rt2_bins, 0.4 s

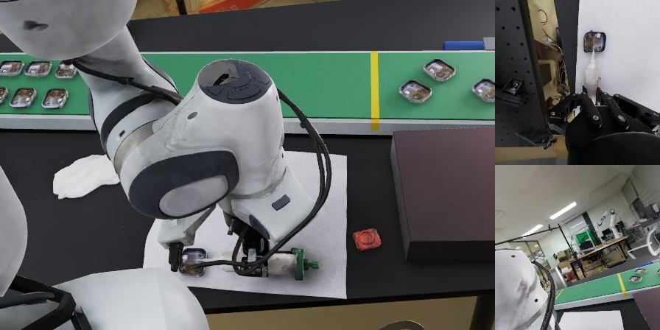R 301 -106 27, 1 1 -100, 100 -3 1, 27. Camera -123 -204 748, 63 14 -76, 9 -99 -11

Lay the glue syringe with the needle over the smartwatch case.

0 128 128 128 128 128 128 254
